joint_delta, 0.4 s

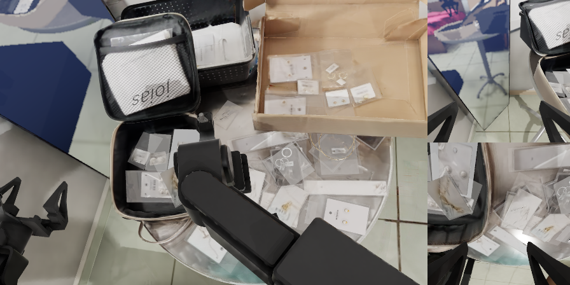R joints -67 24 90 -81 -81 -44 73, 488 -116 114, 1 -1 -100, 25 -97 2, 73. L joints -4 -5 2 104 4 1 -32, 443 239 117, 93 3 -38, 3 -100 -1, 99. Camera 378 -206 750, 28 16 -95, 14 -98 -13

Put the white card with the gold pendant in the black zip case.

R513565486489453440460501
